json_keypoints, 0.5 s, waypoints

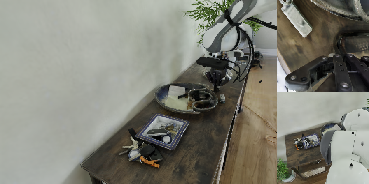R 548 -432 18, 0 0 -100, 94 -34 -1, 6. Camera 400 420 427, 54 -71 -45, -82 -57 -8
{"arm": {"points": [548.5, -432.7, 137.7, 535.8, -427.7, 17.7, 560.2, -436.7, 17.6]}}

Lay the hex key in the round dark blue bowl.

{"arm": {"points": [561.7, -422.6, 212.3, 552.1, -419.4, 92.3, 571.1, -426.4, 92.3]}}
